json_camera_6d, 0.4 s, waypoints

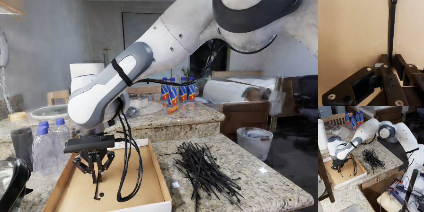R -212 247 590, 4 98 20, -97 8 -23, 15. Camera 394, -2 -97 -24
{"arm": {"position": [-0.212, 0.247, 0.590], "rotation": [0.244, 0.184, -0.952, -0.969, 0.085, -0.232], "gripper": 0.015}}

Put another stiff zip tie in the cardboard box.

{"arm": {"position": [-0.205, 0.197, 0.577], "rotation": [0.246, 0.179, -0.953, -0.968, 0.088, -0.234], "gripper": 0.015}}
